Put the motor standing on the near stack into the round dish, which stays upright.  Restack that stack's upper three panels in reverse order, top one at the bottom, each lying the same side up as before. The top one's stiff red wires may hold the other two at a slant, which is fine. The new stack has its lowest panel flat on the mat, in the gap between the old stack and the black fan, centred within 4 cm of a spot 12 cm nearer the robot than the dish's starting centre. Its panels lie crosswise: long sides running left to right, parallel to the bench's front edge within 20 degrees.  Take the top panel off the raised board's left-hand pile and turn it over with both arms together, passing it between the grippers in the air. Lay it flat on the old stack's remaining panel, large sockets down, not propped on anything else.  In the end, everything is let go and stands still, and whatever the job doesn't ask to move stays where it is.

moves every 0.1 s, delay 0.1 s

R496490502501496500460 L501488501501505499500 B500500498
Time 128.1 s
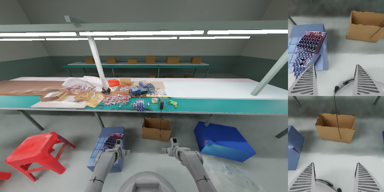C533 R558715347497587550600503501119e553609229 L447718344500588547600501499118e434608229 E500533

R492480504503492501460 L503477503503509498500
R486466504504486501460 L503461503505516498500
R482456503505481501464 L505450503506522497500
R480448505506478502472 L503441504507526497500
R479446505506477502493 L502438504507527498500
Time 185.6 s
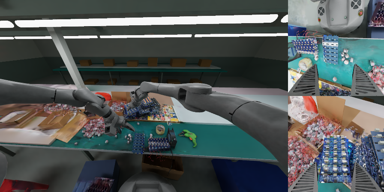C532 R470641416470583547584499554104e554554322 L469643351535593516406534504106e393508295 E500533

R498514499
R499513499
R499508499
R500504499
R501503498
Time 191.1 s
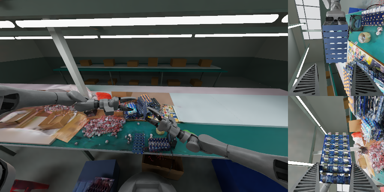C532 R503606367417479551474597499092e617585263 L482600385591525532474597498106e397520302 E500533

L509503503
L517506506498500500500
L527511507497500499500
L532513510
L531515509498501500500
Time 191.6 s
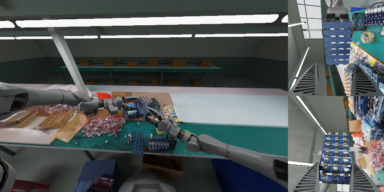C532 R503606367417479551474597499092e617585263 L491602388592524532476597496106e400522306 E500533

L527513508498501500500
L522510506
L518509505
L513506504
L511505503
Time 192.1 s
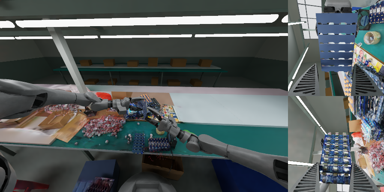C532 R503606367417479551474597499092e617585263 L501605391592524531476597495106e406525312 E500533

L506504502
L502503501
hold
hold
hold
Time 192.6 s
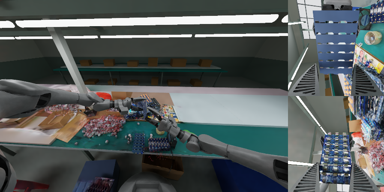C532 R503606367417479551474597499092e617585263 L503606392592524531476597495105e408525313 E500533

L499501500500500500494
L500500500500500500494
L500500500500500500488
L500500500500500500488
L500500500500500500488
L500500500500500500494
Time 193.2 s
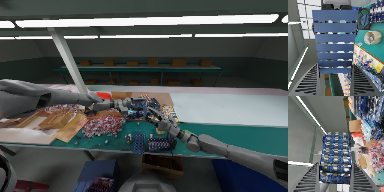C532 R503606367417479551474597499092e617585263 L503606392592524531476597494096e408525313 E500533

L500500500500500500494
L500500500500500500494
L500500500500500500504
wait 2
R499500500500500500529
R499500500500500500529
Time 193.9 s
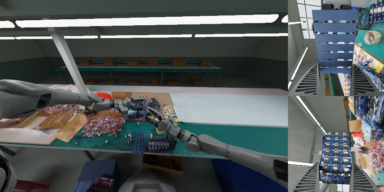C532 R503606367417479551474597499101e617585263 L503606392592524531476597494096e408525313 E500533

R500500500500500500519
hold
hold
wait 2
R507502495
R515504491
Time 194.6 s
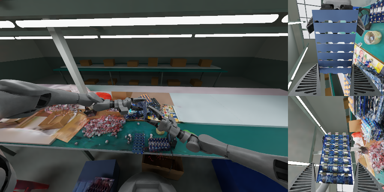C532 R504606367417478551474597499119e618584262 L503606392592524531476597494096e408525313 E500533

R526508482
R533511477
R534513476 L499508496500500506500
R532513478 L497516491500501511500
R527512480 L494524486501502520500
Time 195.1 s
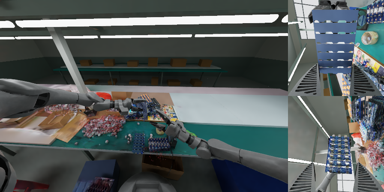C532 R519608359417478551474596499119e623579257 L502610390590532530469595494096e407522311 E500533

R523511482 L491533483501502526500
R516509486 L491534481502503530500
R512507489 L491536480502503531500
R506505493 L492536480502504532500
R502504495e498503494 L492537479502504532500
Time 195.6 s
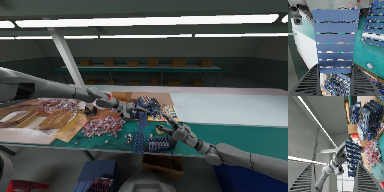C532 R526611354417478552474597499119e626576254 L497632380562574527424565497096e407512310 E500533

R500503496e498505494 L494537478502504531500e523491515
R499505495 L494538477501504530500e532498521
R499505496 L495538477500503527500
R499502498 L496534478500503525500
R499501499 L498527482500503520500
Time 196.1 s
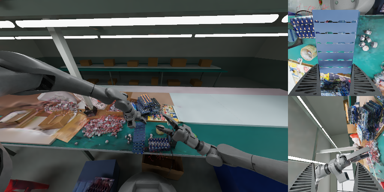C532 R526612354417478551474597499119e625576253 L491650370519595526402519501096e421508318 E500533

L499523485500503516500
L499518490500502512500
L500514492500501509500
L500507496500501505500
L500503498
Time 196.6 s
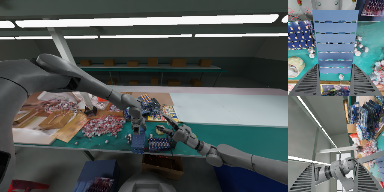C532 R526612353417479551474597499119e625577253 L491658365501597526400500505096e435511324 E500533

hold
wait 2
L499511499
L499522499
L499531499
L499535499
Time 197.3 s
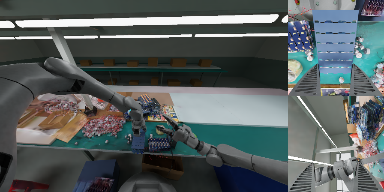C532 R526612353417479551474597499119e625577253 L491666366501597526400500505096e438516325 E500533

L500530499
L500524499
L500517500
L500514499
L500508500
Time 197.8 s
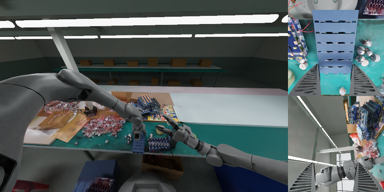C532 R526612353417479551474597499119e625577253 L491675365501597526400500505096e440523326 E500533

L500504500
hold
hold
hold
L500500501500499500514
L500500500500499500510
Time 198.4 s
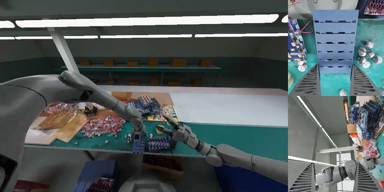C532 R526612353417479551474597499119e625577253 L491676365501597526400500505099e441524326 E500533

L500500500500500500506
hold
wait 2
L500488499
L500476499
L500461501
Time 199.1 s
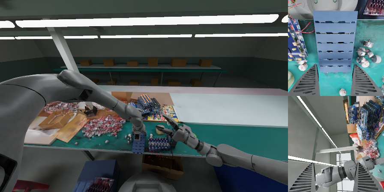C532 R526612353417479551474597499119e625577253 L491672365501597525400500505105e440521326 E500533

L500453502
L500455503
L499461504
L499472503
L500480502e490490495
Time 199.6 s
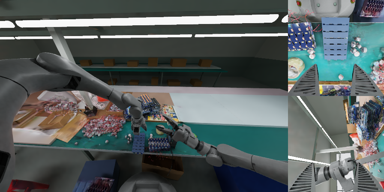C532 R526612353417479551474597499119e625577253 L491653365501597526400500504105e435509323 E500533

L500489500e492496497
L499497500
hold
hold
hold
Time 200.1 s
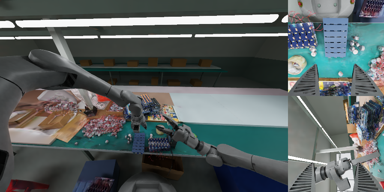C532 R526612353417479551474597499119e625577253 L491651365501597525400500504105e433508322 E500533

hold
hold
hold
hold
hold
